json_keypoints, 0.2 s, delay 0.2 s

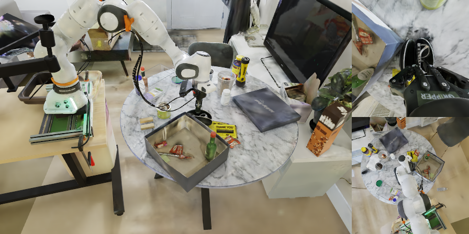R 650 -198 61, -6 -13 -99, 39 91 -14, 22. Camera 307 -1080 907, 17 71 -68, 97 -24 -1
{"arm": {"points": [657.4, -183.1, 179.5, 642.0, -217.2, 63.6, 658.3, -179.1, 57.8]}}

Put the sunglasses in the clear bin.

{"arm": {"points": [653.9, -182.9, 163.6, 638.3, -217.8, 47.9, 654.9, -179.5, 41.8]}}
